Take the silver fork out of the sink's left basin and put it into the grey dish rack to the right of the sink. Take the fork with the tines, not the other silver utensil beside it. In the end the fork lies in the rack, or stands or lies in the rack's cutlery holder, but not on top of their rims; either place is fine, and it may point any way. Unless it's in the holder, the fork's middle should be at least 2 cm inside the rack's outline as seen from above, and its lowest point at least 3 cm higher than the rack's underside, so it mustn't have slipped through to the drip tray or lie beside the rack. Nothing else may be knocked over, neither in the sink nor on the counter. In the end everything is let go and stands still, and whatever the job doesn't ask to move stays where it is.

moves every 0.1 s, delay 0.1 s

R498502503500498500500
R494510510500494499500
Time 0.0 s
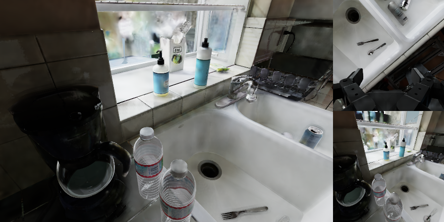C533 R617530324499600498600500493085

R487521521499486498500
R477537533498477497500
R467555543497468496500
R456575550497460495500
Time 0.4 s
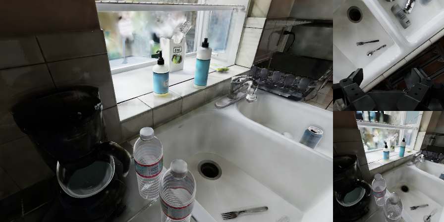C533 R615534329501600497600499503085

R446595552496452494500
R438616548495446493500
R450595533496457494500
R447609524495453494500
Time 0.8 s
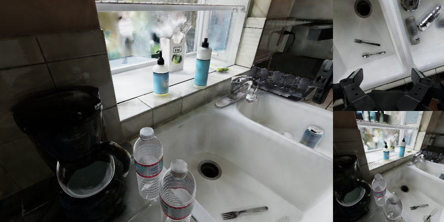C533 R603554342507600496592495539085

R445623514494450494500
R457600507495460495500
R455617498494455494500
R456629486493451493500
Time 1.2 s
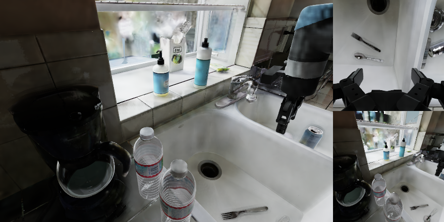C533 R590579347513599496570494571085

R467605485494461494500
R468616475493457494500
R473621466493456493500
R481597470494465495500
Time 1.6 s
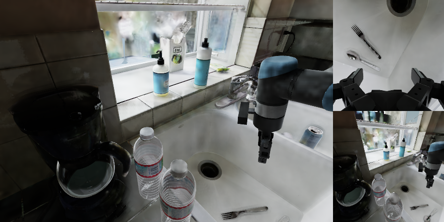C533 R580606344519598497540495592085

R485601463494463494500
R490598459493464494500
R494596456493465494500
R498586458494468494500
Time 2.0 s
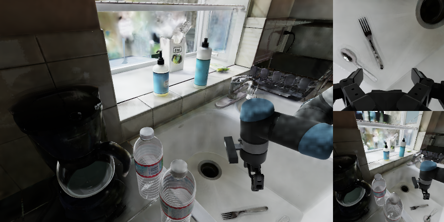C533 R576631337524597499509498600085

R501566465495475496500
R503544475497484497500
R503526484498491498500
R503514490499495498500
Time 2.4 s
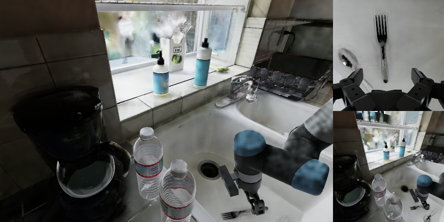C533 R575647329527596501487502599085

R503508494
R503505496
R503503497
R502502498
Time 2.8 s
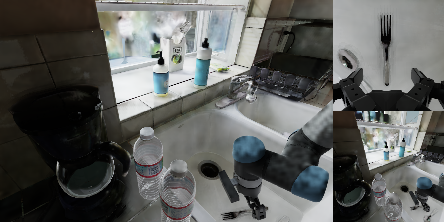C533 R575650327528596502484503599085

R502501498
hold
hold
hold
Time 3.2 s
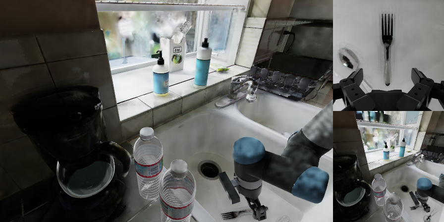C533 R576650327528596502484503599085

hold
hold
hold
R499504501500500501460
R499509500500501501460
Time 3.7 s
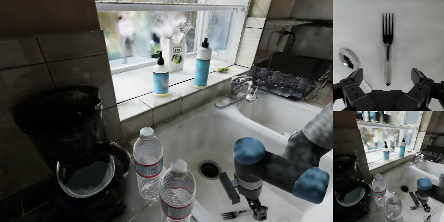C533 R576650327528596501484503599085

R499512500500501501460
R500514500
R500515500499501501460
R500514501499500500461
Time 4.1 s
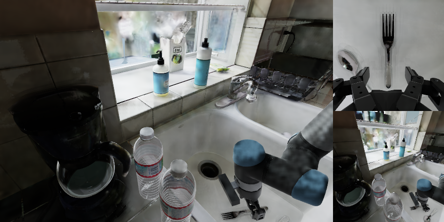C533 R576653326528596501484503599057

R500513501500500500475
R499512501500500500480
R499509501500500500483
R499508501500500501493
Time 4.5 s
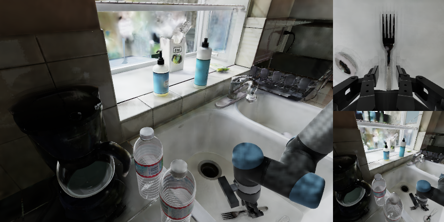C533 R576656326528596501485504599028

R499508501
R499508501
R499507501
R499507502
